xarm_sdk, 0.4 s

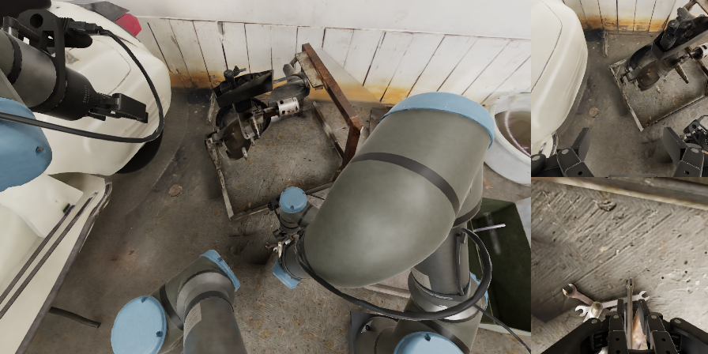R 328 -17 49, 0 0 -100, 59 -81 0, 21. L 372 340 617, 49 2 -87, 0 -100 -2, 88. Camera 73 0 939, 49 10 -87, 11 -99 -5
right.set_servo_cartesian([328.0, -17.4, 48.6, -179.9, 0.2, 35.9])
right.set_gripper_position(207)
left.set_servo_cartesian([372.3, 340.0, 616.7, -178.8, -29.4, -0.4])
left.set_gripper_position(850)

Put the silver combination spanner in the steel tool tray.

right.set_servo_cartesian([329.0, -16.3, 38.2, -179.9, 0.3, 36.0])
right.set_gripper_position(203)
